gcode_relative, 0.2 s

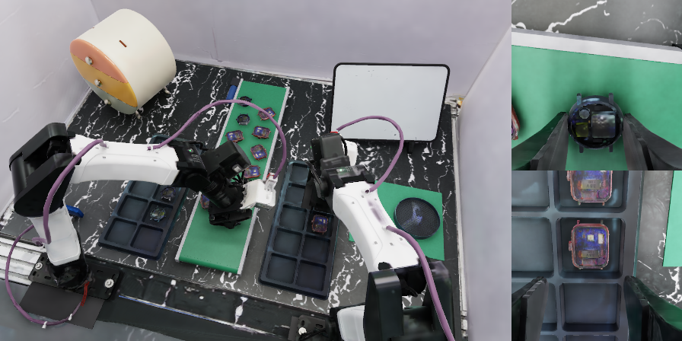R 264 -217 99, 49 -1 -87, 0 -100 1, 53. L 210 -12 48, 7 -48 -88, -99 -15 1, 37. Camera -192 -159 888, 54 13 -83, 23 -97 0

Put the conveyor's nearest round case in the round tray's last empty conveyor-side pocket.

T1 G91 G1 X0.0 Y0.0 Z0.0 A0.0 B0.0 C0.0 S53.8
T2 G91 G1 X-3.8 Y10.6 Z23.1 A-0.6 B-0.3 C4.7 S22.9
